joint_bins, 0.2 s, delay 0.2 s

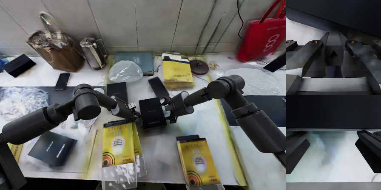R joints -45 69 50 -67 55 80 -79, 519 -200 28, 13 33 -93, 95 21 21, 68. L joints -130 -108 149 -54 -36 65 5, 491 -47 33, 9 -44 -89, -87 -47 15, 0. Camera 288 -99 635, 49 4 -87, 4 -100 -3

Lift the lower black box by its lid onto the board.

121 120 128 113 129 128 139 229 124 118 136 137 132 135 125 0
